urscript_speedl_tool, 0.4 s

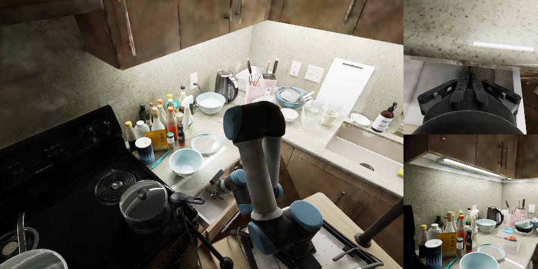R 72 1022 688, -37 88 29, 61 0 79, 10. Camera 920, 0 65 76, 100 0 0

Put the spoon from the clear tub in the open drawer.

speedl(in_tool([0.001, 0.001, 0.000, 0.00, 0.00, 0.00]), a=5)
rq_move(176)
